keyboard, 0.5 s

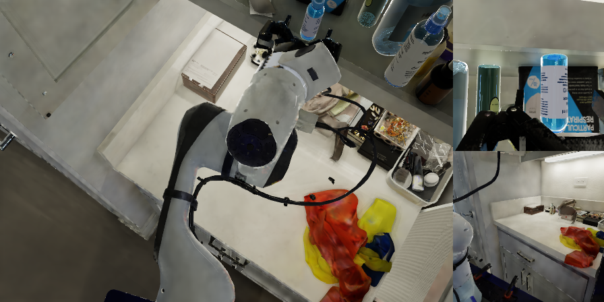R 152 702 487, 35 43 83, -92 0 39, 74. Camera 1290, 0 94 33, 100 0 0

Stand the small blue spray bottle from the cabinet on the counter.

> d5 f2 w13
